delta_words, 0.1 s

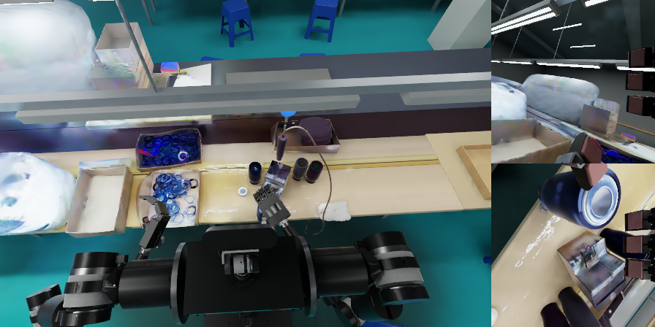R 87 1281 492, -79 57 21, 25 -2 97, 76, tips -28 90 162, -11 169 193, -15 193 169, -14 212 140. L -517 1197 434, -6 59 81, 5 81 -59, 83, tips -27 -96 160, -5 -182 188, -12 -206 164, -11 -223 134. Camera 1467, -1 86 51, 100 1 0

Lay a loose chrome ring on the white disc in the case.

R up 13 close 1i500500500 L right 0 close 1t499500500i500500500m500500500r500500500
